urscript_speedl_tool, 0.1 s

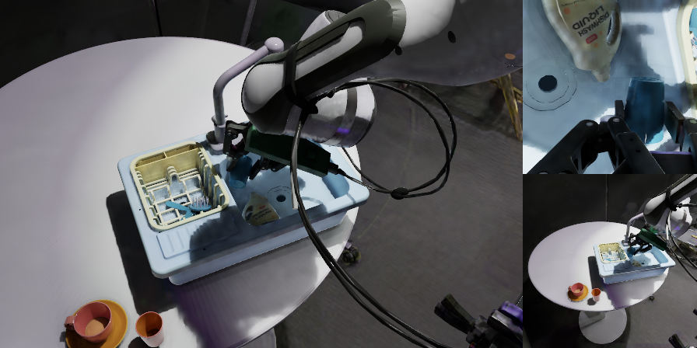R -35 677 597, -44 90 4, -90 -44 4, 38. Camera 772, 0 76 65, 100 0 0

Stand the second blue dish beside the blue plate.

speedl(in_tool([-0.061, -0.051, -0.119, -0.23, -0.18, -0.60]), a=5)
rq_move(254)
